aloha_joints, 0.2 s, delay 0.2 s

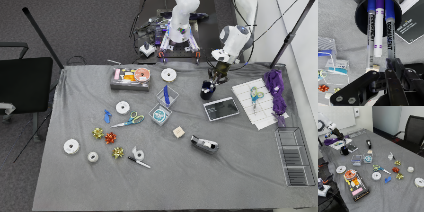R joints 116 53 -78 -144 53 154 32, 478 164 183, 41 -30 -86, 59 81 -1, 10. Camera 1221 -157 1392, -45 1 -89, 1 100 0
[2.027, 0.927, -1.358, -2.517, 0.925, 2.687, 0.567, 0.12]

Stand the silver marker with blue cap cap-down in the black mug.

[2.000, 0.917, -1.313, -2.520, 0.950, 2.724, 0.565, 0.00]
